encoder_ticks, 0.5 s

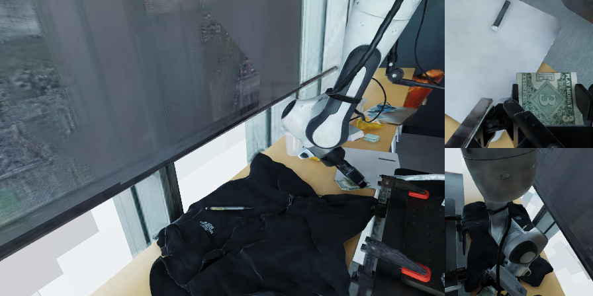R joints -7 53 -8 -104 -26 123 -33, 433 -226 37, -57 -36 -74, -62 78 9, 63. Camera 328 571 511, 58 -70 -41, -79 -61 -9
1973,2647,1954,867,1752,3444,1670,63

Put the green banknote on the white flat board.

1952,2599,1878,754,1582,3588,1591,53
